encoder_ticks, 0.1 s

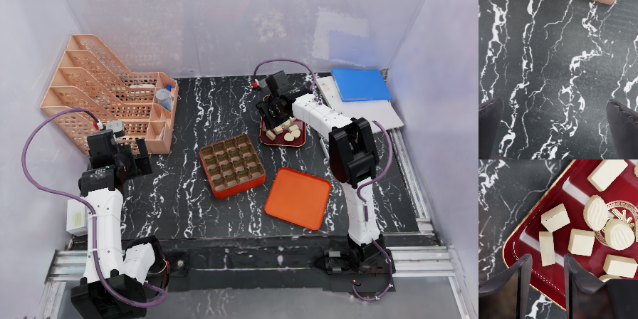R joints 26 125 104 -36 -5 -8, 467 -68 71, 45 30 -84, 57 -82 1, 28. L joints 14 51 51 -45 -1 0, 241 365 176, 68 17 -71, 24 -97 0, 92. Camera -195 21 954, 51 2 -86, -1 -100 -3
2343,3469,3226,1637,1995,1963,28,2202,2634,2626,1537,2041,2047,92

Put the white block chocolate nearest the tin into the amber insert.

2341,3492,3235,1629,1977,1922,27,2202,2634,2626,1537,2041,2047,92
